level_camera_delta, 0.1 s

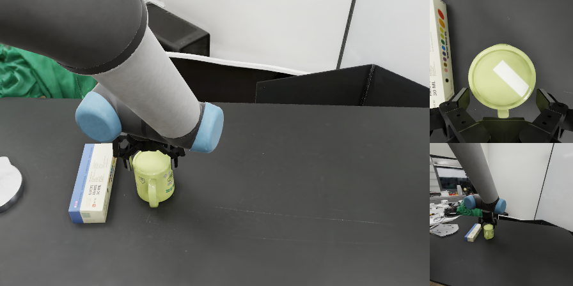R -135 720 660, 0 100 0, 100 0 3, 85. Camera 821, 0 70 71, 100 0 0

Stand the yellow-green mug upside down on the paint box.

R499506501500500500501
